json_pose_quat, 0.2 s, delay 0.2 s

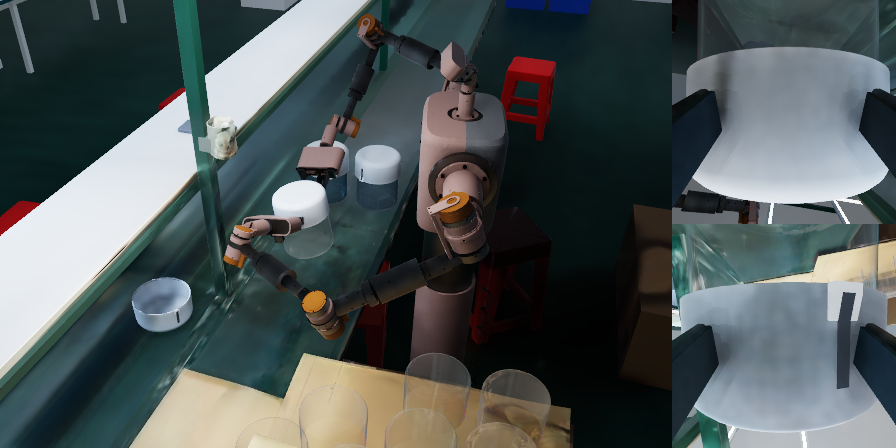R 444 -171 252, 12 91 -40, -96 20 17, 68. L 479 10 248, -23 -87 -44, 97 -17 -17, 68. Camera 108 1615 1360, 12 -82 -56, -99 -14 0
{"right": {"position": [0.444, -0.171, 0.252], "rotation": [0.378, -0.490, 0.678, 0.398], "gripper": 0.068}, "left": {"position": [0.479, 0.010, 0.248], "rotation": [0.283, 0.621, 0.579, -0.446], "gripper": 0.068}}

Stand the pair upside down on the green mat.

{"right": {"position": [0.447, -0.189, 0.255], "rotation": [0.377, -0.531, 0.671, 0.355], "gripper": 0.066}, "left": {"position": [0.478, -0.015, 0.250], "rotation": [0.300, 0.648, 0.571, -0.405], "gripper": 0.066}}
